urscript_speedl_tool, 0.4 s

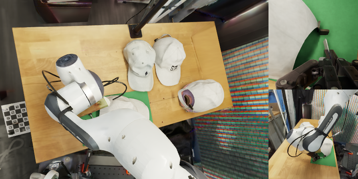R 124 863 4, 33 82 -47, -91 15 -38, 3. Camera 886, 37 92 13, 93 -38 0

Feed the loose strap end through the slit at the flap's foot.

speedl(in_tool([0.002, -0.001, 0.000, 0.00, 0.00, 0.00]), a=5)
rq_move(255)
